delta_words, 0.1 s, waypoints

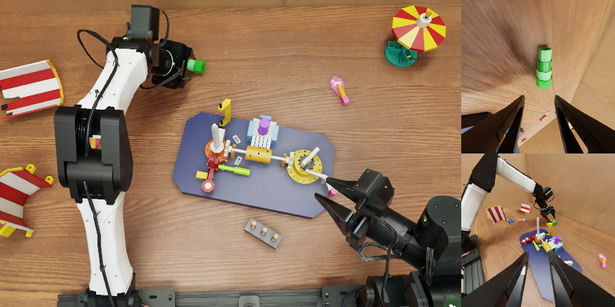R 159 633 156, -73 30 61, 64 1 77, 30. L -102 824 509, 45 82 36, 24 -50 83, 46. Camera 886, 0 94 33, 100 0 0

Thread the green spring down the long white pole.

R right 0 tipaway 0 close 1 L right 2 down 8 away 15 tipaway 1 ccw 2 tipleft 2 close 1
